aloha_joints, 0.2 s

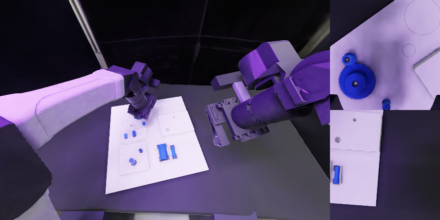R joints 11 81 82 -74 -1 -5, 248 -200 185, 28 8 -96, 29 -96 1, 74. L joints -23 118 96 -51 0 0, 389 84 56, 26 -11 -96, -39 -92 0, 39. Camera 121 -17 510, 57 0 -82, 1 -100 0
[-0.406, 2.065, 1.683, -0.897, 0.003, 0.003, 0.52, 0.195, 1.420, 1.434, -1.289, -0.023, -0.090, 1.00]

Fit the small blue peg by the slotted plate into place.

[-0.410, 2.110, 1.657, -0.867, -0.001, -0.001, 0.54, 0.195, 1.420, 1.434, -1.289, -0.023, -0.090, 1.00]
